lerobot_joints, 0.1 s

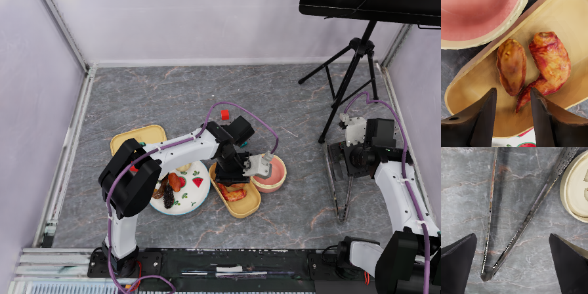R joints -9 66 46 -40 -7 -20, 254 -330 99, 50 5 -87, 22 -97 7, 84. L joints -47 112 80 -47 15 50, 249 12 41, -6 -31 -95, -99 15 1, 36. Camera -169 7 969, 49 3 -87, 1 -100 -3
{"right_j1.pos": -8.7, "right_j2.pos": 66.5, "right_j3.pos": 45.6, "right_j4.pos": -40.1, "right_j5.pos": -7.0, "right_j6.pos": -20.1, "right_grip.pos": 100, "left_j1.pos": -47.2, "left_j2.pos": 111.8, "left_j3.pos": 80.2, "left_j4.pos": -47.2, "left_j5.pos": 14.7, "left_j6.pos": 50.2, "left_grip.pos": 43}

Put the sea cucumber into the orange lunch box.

{"right_j1.pos": -8.7, "right_j2.pos": 66.5, "right_j3.pos": 45.6, "right_j4.pos": -40.1, "right_j5.pos": -7.0, "right_j6.pos": -20.1, "right_grip.pos": 100, "left_j1.pos": -47.0, "left_j2.pos": 104.7, "left_j3.pos": 81.7, "left_j4.pos": -53.6, "left_j5.pos": 11.9, "left_j6.pos": 41.7, "left_grip.pos": 43}
